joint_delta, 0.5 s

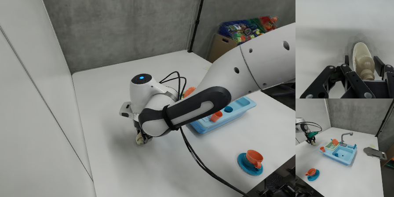R joints 21 71 13 -66 -19 134 -55, 647 362 37, 1 -1 -100, -100 -7 -1, 52. Camera 285 537 640, 66 -36 -66, -47 -88 2

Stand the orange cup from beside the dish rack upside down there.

R496496508505505484495499
